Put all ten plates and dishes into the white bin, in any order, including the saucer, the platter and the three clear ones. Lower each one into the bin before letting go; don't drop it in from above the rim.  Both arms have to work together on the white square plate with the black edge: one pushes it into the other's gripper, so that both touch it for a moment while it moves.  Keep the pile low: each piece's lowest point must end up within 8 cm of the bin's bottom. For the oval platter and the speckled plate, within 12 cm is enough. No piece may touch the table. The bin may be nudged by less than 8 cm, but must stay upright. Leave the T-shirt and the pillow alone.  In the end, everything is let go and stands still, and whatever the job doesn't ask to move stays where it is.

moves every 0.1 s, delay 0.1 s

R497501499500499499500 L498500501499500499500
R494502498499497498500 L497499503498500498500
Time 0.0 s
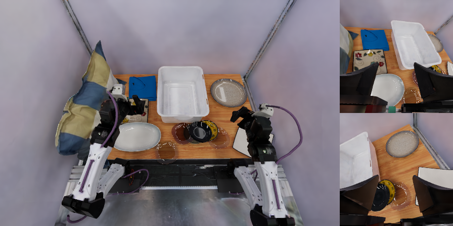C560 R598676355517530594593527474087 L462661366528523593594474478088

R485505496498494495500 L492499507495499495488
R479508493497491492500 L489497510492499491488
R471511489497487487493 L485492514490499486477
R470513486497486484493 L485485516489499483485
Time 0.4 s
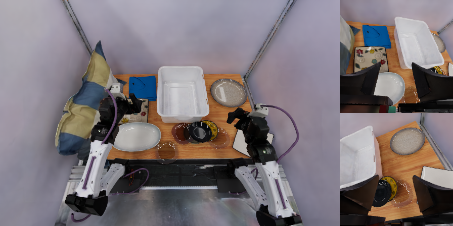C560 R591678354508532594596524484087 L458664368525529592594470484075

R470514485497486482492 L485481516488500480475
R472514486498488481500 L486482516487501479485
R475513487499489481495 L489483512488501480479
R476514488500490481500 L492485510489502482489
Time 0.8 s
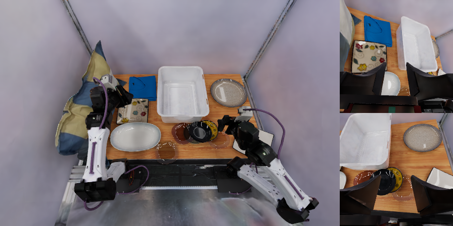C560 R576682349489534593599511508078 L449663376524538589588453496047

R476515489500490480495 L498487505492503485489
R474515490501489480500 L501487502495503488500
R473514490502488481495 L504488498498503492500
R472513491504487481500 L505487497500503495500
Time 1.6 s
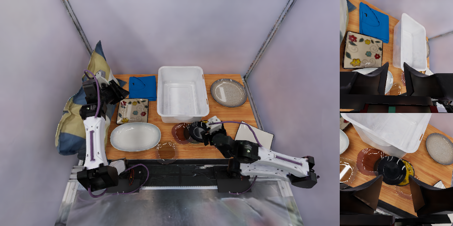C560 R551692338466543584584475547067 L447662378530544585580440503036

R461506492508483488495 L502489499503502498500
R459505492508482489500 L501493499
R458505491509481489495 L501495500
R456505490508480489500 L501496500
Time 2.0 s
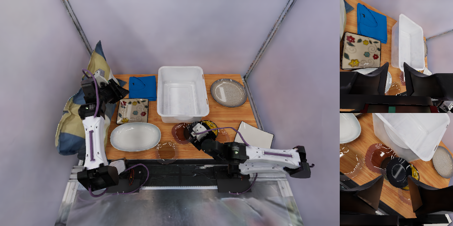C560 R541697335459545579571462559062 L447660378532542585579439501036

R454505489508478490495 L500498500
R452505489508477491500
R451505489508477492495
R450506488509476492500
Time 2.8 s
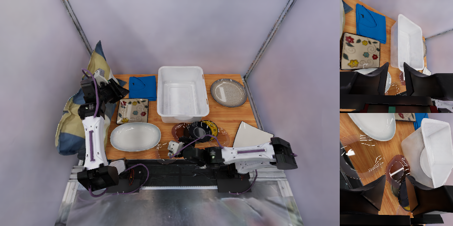C560 R516709328441551562524438574051 L447660378532542585579439500036

R446503490510473496494
R444501490510473497500
R443500492511473498495
R441499493511473499500
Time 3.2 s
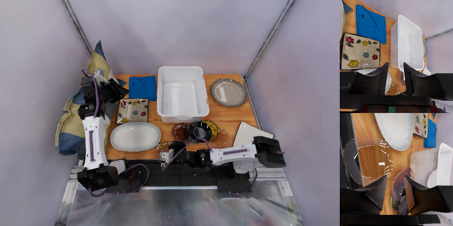C560 R506717325435556552500432573045 L447659378532541585579439500036

R444497496511474500494
R449495499510477502500
R456493501509480503500
R465487501507486505500
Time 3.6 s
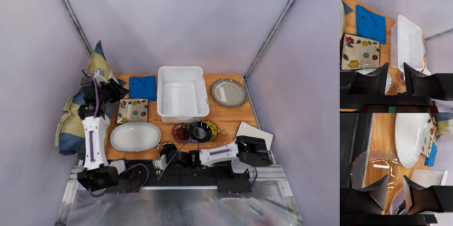C560 R495724323430558540477428565039 L447659378532541585579439500036

R469486501506488506500
R471485502505489506500
R473487504505490506500
R475488504505492505500
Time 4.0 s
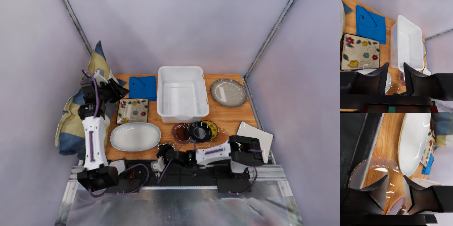C560 R490727322426558534469426559039 L447659378532541585579439500036

R476488503504493505500
R477486502503494506500
R478485503503494506500
R479486504503494506500
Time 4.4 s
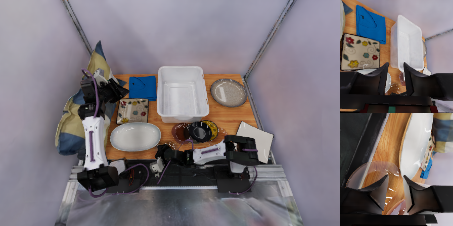C560 R487729323426559531463425555039 L447659378532541585579439500036

R480487504503495506500
R481486504503496506500
R483484503502497507500
R484482503502498507500
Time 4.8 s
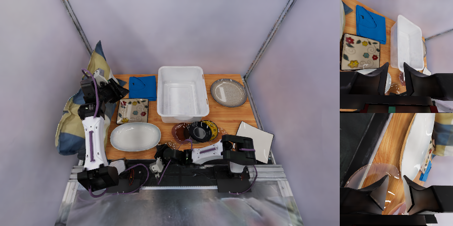C560 R486730323425559529461424552039 L447659378532541585579439500036

R484481504501499507500
R485481504501499507500
R485482503501499507500
R488484503501500506500
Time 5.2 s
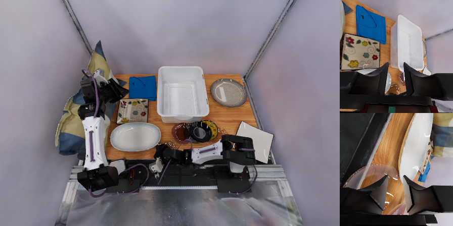C560 R484728323423557529462423552039 L447659378532541585579439500036

R492490501501500504500
R497495501
hold
hold
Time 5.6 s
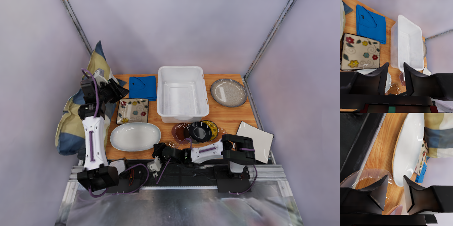C560 R482726324421554529465421551039 L447659378532541585579439500036

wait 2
R486504498497503502500
R472508495495505504500
R465511494494506505500
R462513493493508506500
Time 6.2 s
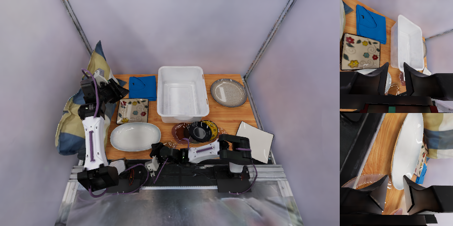C560 R477727324421553529467422553039 L447659378532541585579439500036

R462512490492510507500
R463509492492510507500
R475509499491511509500
R489511507490513509500
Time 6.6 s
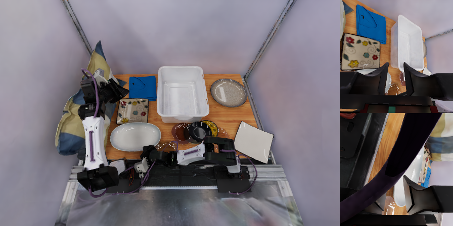C560 R465731321420551530474424559039 L447659378532541585579439500036

R498512517493511507500
R497511522495508505500
R497508524497506503500
R496504521498504503500
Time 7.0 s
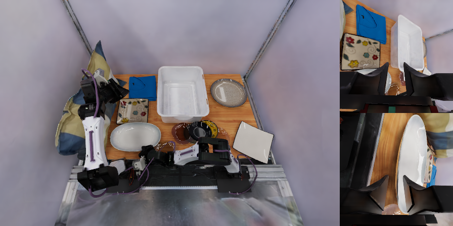C560 R463735325420549533482426565039 L447659378532541585579439500036

R496501511498502503490
R497503505498500501490
R498503501498500500463
R498502500498500500470
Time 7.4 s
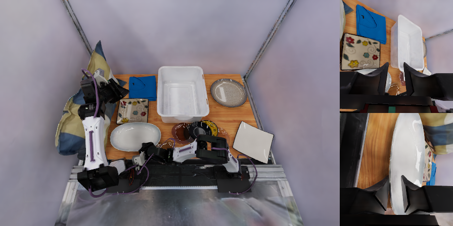C560 R462735329420548535484427566025 L447659378532541585579439500036

R498500501499501501480
R497494503500502503494
R497494503500502503494
R497494503500502503494
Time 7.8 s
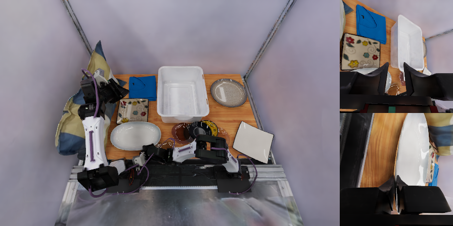C560 R462737329420550533482428567006 L447659378532541585579439500036

R497485503500502503494
R497476503500502503494
R502459498500502503494
R507442494501502503494
R518428486502504504494
R524417481504505506494
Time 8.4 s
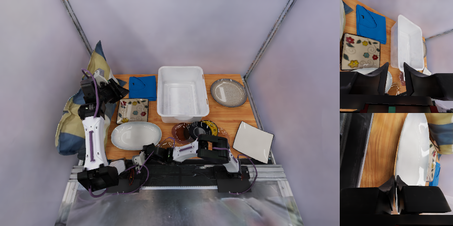C560 R464735328423554533481430569006 L447659378532541585579439500036

R517424485507504509494
R518416486509506512494
R509428497509506514494
R519423499510509513494
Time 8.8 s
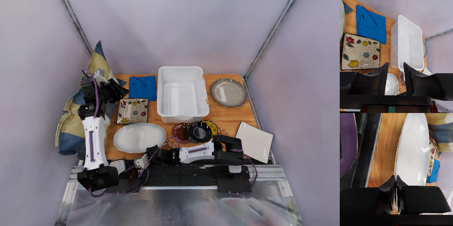C560 R471724321425558531478433571006 L447659378532541585579439500036

R525415502510512513494
R521423504510511513494
R525415503509513513494
R516429507509511514494
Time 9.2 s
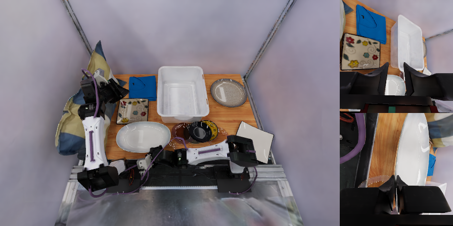C560 R477714318426557536481432571006 L447659378532541585579439500036

R517435509509511511494
R515436511509511512494
R510440511509510512494
R504440510509508514494
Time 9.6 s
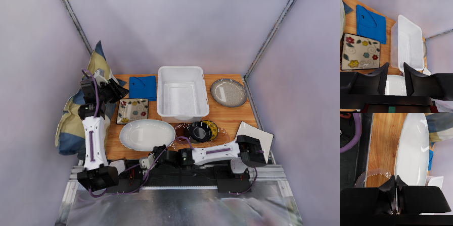C560 R484709318430559540483432571006 L447659378532541585579439500036

R498441510509507515494
R495442509509506516494
R494442509509506516494
R494441509509505517494
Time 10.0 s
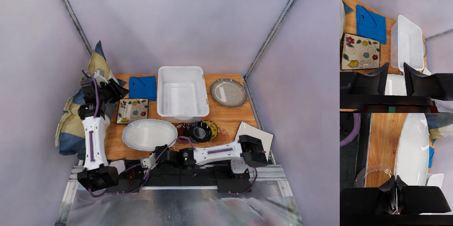C560 R485708318431560541483432571006 L447659378532541585579439500036

R494443509509505516494
R495451510508505514494
R496467510507505510494
R497485509505504505494
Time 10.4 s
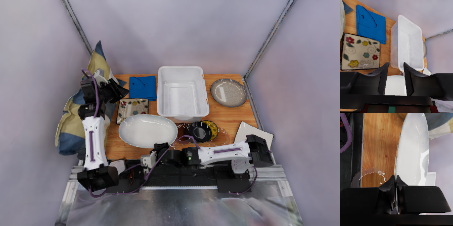C560 R483696319426549545493428569006 L447659378532541585579439500036

R500502505503502500494
R501510501
R500512498499499497494
R500512498499498497494
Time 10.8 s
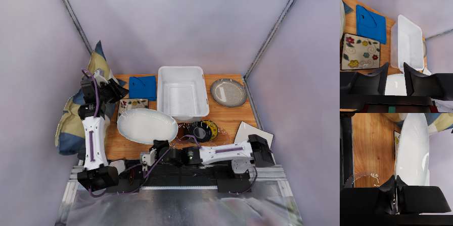C560 R483691321425543550500424565006 L447659378532541585579439500036

R500512498499498498494
R500512498499498498494
R500512498498499498494
R500512498498499497494
R500511498498499497494
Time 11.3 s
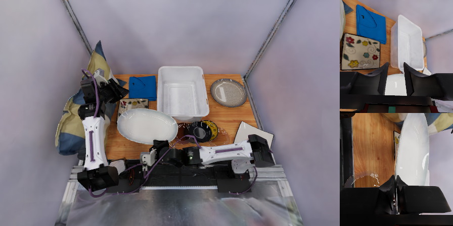C560 R483691321425543550500424565006 L447659378532541585579439500036

R500510498498499497494
R500509498499499498494
R501506498
R501504499
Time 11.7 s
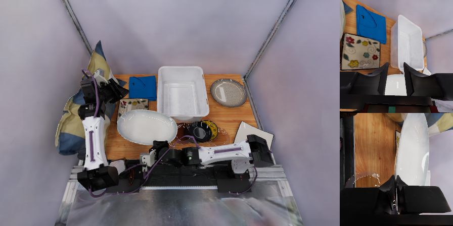C560 R483693320425545549498425566006 L447659378532541585579439500036

hold
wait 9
R502495504499502500494
R503491508499504500494
R508484517498508500494
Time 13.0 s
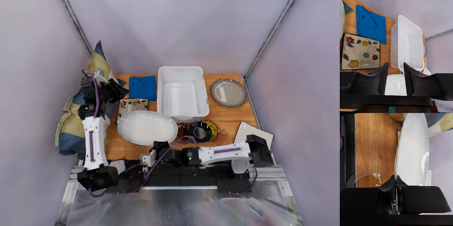C560 R483694320425546548497425567006 L447659378532541585579439500036

R511475525498512500494
R514467536497516501494
R517463542497519502494
R520467545498520501494
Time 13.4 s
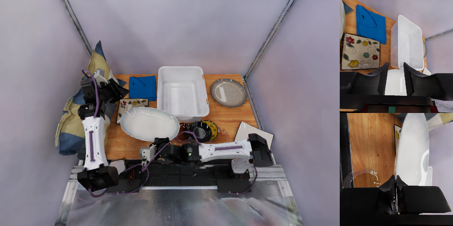C560 R485690326430548552503428569006 L447659378532541585579439500036

R524473545498521499494
R525480546497521498494
R526485547496521498494
R526488547496521498494
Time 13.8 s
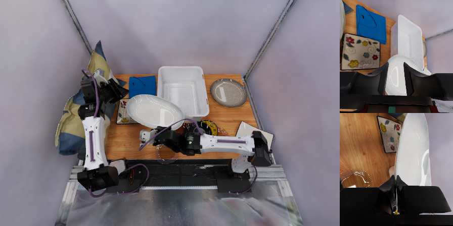C560 R488682339438548562517431571006 L447659378532541585579439500036

R526490547496521498494
R525491546497520499494
R524492546497520500494
R525494546497520500494
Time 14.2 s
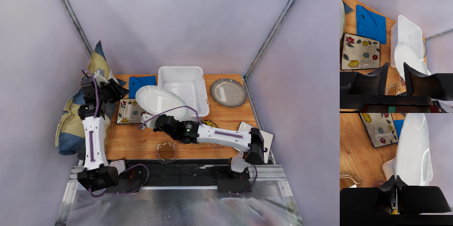C560 R493681353449551569530435570006 L447659378532541585579439500036

R524495546496520500494
R524498546496520500494
R523501545496520500494
R523505543496519500494
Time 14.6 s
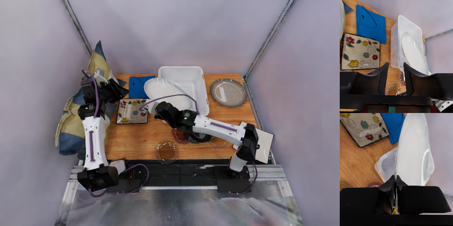C560 R497681368461554575543439567006 L447659378532541585579439500036

R523508542496519500494
R522511540496519501494
R522512540496519501494
R521514538496519501494
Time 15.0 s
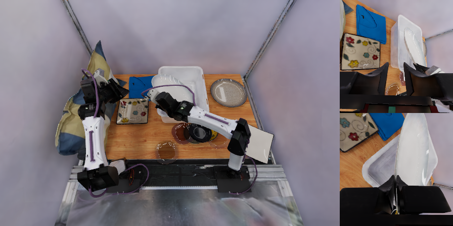C560 R500686381472557577556444562006 L447659378532541585579439500036

R520516537496519501494
R520519534496519501494
R520522532496519501494
R520525529497519501494
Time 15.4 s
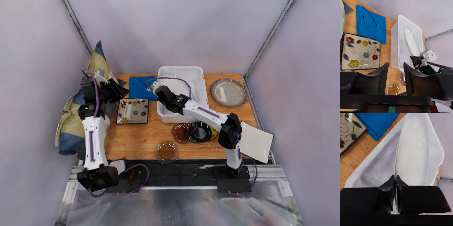C560 R502695395482560578568450554006 L447659378532541585579439500036

R521526528497520500494
R520528526497520500494
R520527525498520500494
R520528522498520500494
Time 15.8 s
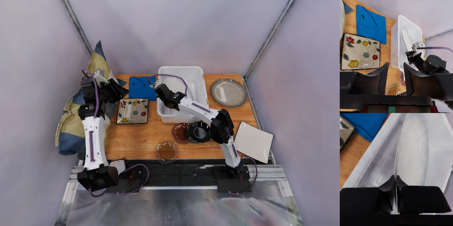C560 R503705402489563577576456548006 L447659378532541585579439500036

R521529519498520500494
R521527516499519499494
R522524512499517498494
R522516508500514497494
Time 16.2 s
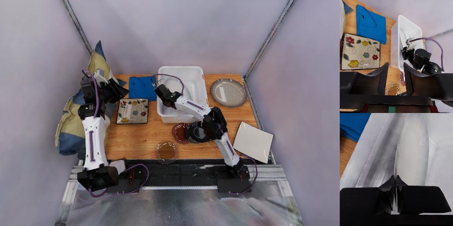C560 R504718408496566575583461539006 L447659378532541585579439500036

R521508506501511496494
R521504504502509496508
R521508502501507495500
R522512501500506494514
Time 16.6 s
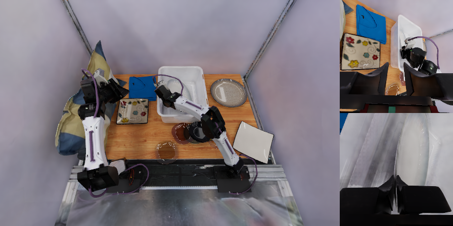C560 R504721411499566575587463534006 L447659378532541585579439500036

R524517498498505493505
R525523495496504492513
R528530490493504491505
R529532489492504491516 L504503498
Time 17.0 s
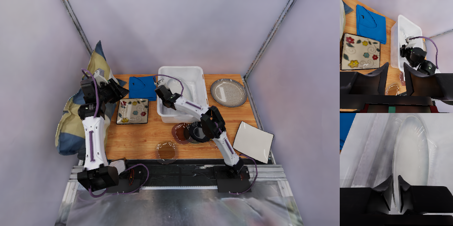C560 R504720413499560580588463529018 L447659378532541585579439500036

R529531489491503491510 L508506496499500500500
R528528489491503492511 L518513492498500499500
R527526489491503492505 L526516488499499499500
R525521488491503492500 L534518484499499498500
